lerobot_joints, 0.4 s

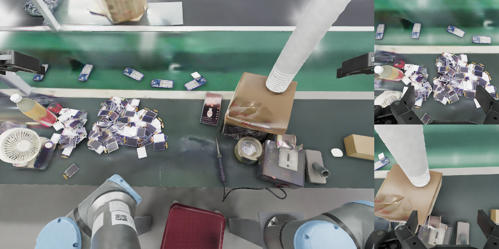R joints -72 -54 -112 -77 81 16, 373 -389 409, 46 -2 -89, -1 -100 1, 87. L joints -44 -54 -111 -84 71 41, 373 401 415, 47 2 -88, 0 -100 -2, 88. Camera 72 7 750, 44 1 -90, 1 -100 -1
{"right_j1.pos": -71.8, "right_j2.pos": -54.1, "right_j3.pos": -112.4, "right_j4.pos": -77.4, "right_j5.pos": 81.1, "right_j6.pos": 16.0, "right_grip.pos": 100, "left_j1.pos": -44.1, "left_j2.pos": -54.1, "left_j3.pos": -110.8, "left_j4.pos": -83.8, "left_j5.pos": 71.3, "left_j6.pos": 41.4, "left_grip.pos": 100}

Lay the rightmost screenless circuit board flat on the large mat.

{"right_j1.pos": -71.8, "right_j2.pos": -54.1, "right_j3.pos": -112.4, "right_j4.pos": -77.4, "right_j5.pos": 81.1, "right_j6.pos": 16.0, "right_grip.pos": 100, "left_j1.pos": -50.0, "left_j2.pos": -56.8, "left_j3.pos": -118.7, "left_j4.pos": -76.9, "left_j5.pos": 71.8, "left_j6.pos": 46.7, "left_grip.pos": 100}
